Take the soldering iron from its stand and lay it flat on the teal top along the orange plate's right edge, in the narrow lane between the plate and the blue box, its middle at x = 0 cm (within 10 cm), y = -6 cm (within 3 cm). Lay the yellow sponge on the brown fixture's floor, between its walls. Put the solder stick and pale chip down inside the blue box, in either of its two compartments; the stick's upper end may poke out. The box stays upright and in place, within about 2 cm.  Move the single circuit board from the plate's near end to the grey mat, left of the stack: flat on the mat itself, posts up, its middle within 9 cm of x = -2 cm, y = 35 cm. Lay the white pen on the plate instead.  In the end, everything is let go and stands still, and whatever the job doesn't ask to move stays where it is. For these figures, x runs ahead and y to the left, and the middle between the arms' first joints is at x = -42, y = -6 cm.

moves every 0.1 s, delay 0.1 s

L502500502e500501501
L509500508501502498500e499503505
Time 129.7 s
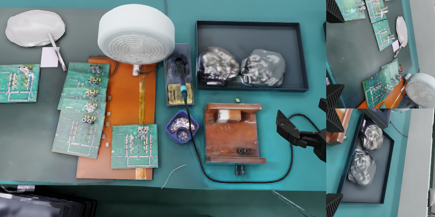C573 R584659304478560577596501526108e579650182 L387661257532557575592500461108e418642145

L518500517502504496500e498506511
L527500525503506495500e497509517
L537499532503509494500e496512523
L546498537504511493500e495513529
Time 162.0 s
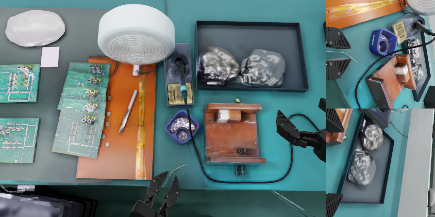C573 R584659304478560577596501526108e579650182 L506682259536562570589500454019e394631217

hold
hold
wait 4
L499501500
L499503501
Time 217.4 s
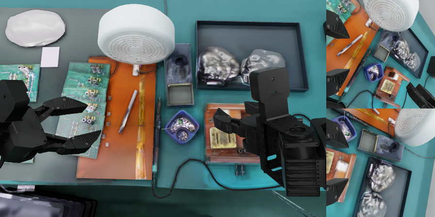C573 R543649296487585551597500524060e622590221 L464640287558575533550500413060e368583207

hold
hold
hold
hold
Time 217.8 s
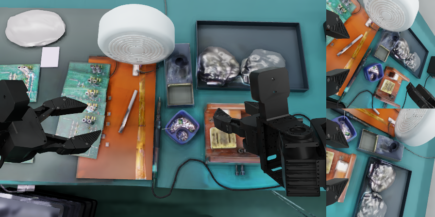C573 R543649296487585551597500524060e622590221 L464640287558575533550500413060e368583207

done
